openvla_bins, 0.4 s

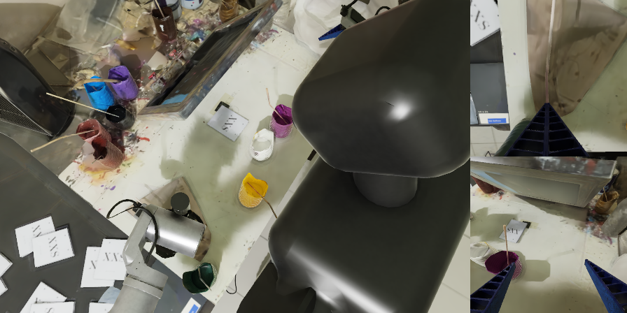R 239 -297 878, -80 2 60, 24 -91 34, 103. L -154 219 849, -15 26 96, 55 -78 29, 2. Camera 958, 0 -35 -94

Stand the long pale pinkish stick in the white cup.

128 128 128 128 128 128 255 155 103 114 126 146 117 0
